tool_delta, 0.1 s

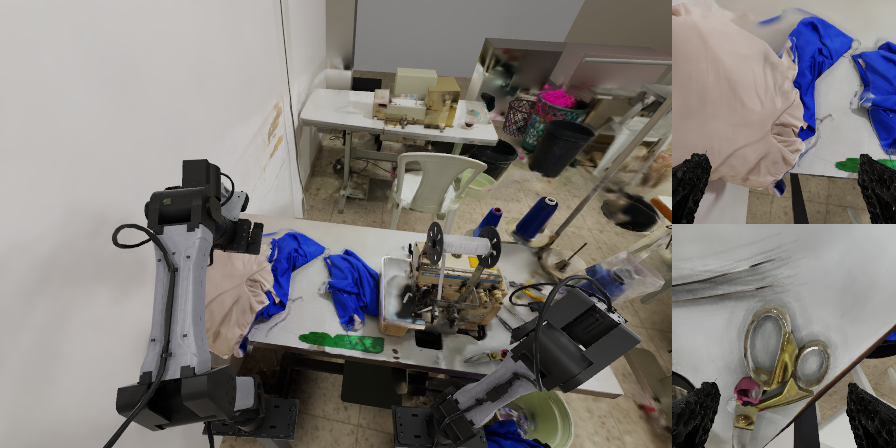R 518 775 267, -10 99 3, 37 7 -93, 79. L -215 493 414, 1 87 49, 100 3 -6, 94. Camera 817, 1 72 69, 100 -2 0

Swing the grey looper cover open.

R480490477512512479499
